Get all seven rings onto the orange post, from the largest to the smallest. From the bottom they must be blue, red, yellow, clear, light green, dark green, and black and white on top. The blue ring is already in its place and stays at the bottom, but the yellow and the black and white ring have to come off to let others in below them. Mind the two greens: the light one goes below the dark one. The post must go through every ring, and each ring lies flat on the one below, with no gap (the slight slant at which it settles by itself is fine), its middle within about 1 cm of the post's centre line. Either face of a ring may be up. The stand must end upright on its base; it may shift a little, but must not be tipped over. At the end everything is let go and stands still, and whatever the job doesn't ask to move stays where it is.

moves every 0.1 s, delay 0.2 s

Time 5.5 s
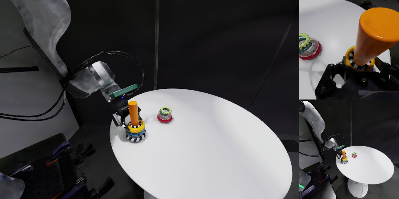C528 R482592349557571458441500419082e411452313

R499501499500500500484
R499501499500500500484
R497487501
R495474503
R495454504
R494438503
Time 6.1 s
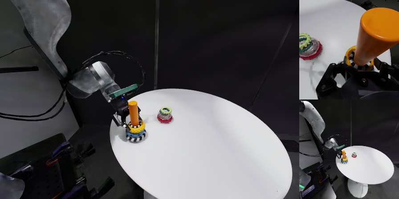C528 R483592349558571459442500419079e410451312

R494425499
R493419494
R491419491
R489421489497500502490
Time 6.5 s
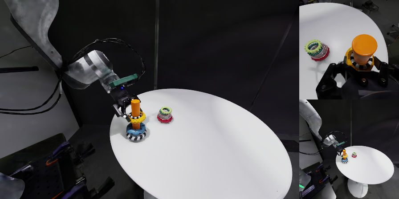C528 R484579353558571460442503419079e405447307

R485424491497500502490
R483427494497500503490
R467453516497500503490
R454478536498501503490
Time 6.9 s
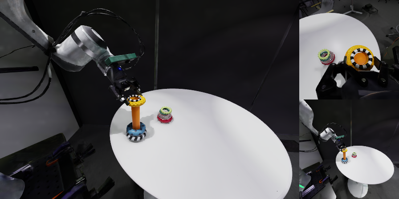C528 R484557354559570461442503419079e394442298

R453521541497501503490
R459555537497501503490
R471580527497503503490
R480591522497504503490
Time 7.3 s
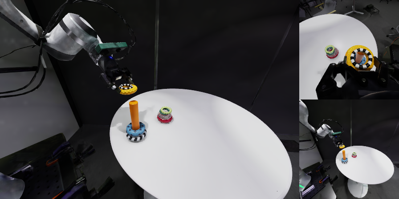C528 R473551364560570463444504417079e390441297

R488589522498503502490
R491584523
R493573521
R495565518
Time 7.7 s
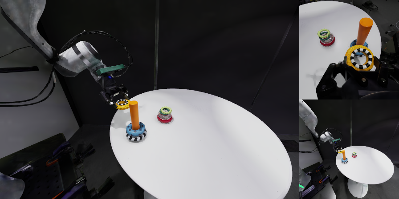C528 R464577369558571460442501418079e400448312

R499553514
R502545510
R504533507
R505525505
